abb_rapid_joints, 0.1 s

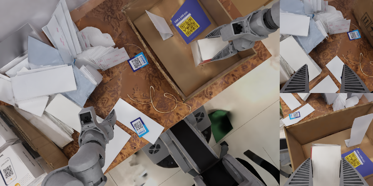R joints 36 -71 -120 -110 48 -49 55, 515 -238 246, 15 34 -93, 93 -36 2, 78. L joints -12 69 91 -105 -138 68 47, 541 253 222, 32 -12 -94, -33 -94 0, 96. Camera 487 107 1050, 5 -3 -100, -57 -82 0
T_ROB_R: MoveAbsJ [36.4,-71.5,-119.7,-110.0,48.5,-49.2,54.8], vmax, fine, tool0;
T_ROB_R: g_MoveTo 78.0;
T_ROB_L: MoveAbsJ [-12.0,68.6,90.9,-104.7,-137.6,67.5,47.4], vmax, fine, tool0;
T_ROB_L: g_MoveTo 96.3;

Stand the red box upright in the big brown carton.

T_ROB_R: MoveAbsJ [29.2,-77.4,-119.2,-109.3,41.6,-41.8,56.3], vmax, fine, tool0;
T_ROB_R: g_MoveTo 55.4;
T_ROB_L: g_MoveTo 97.4;
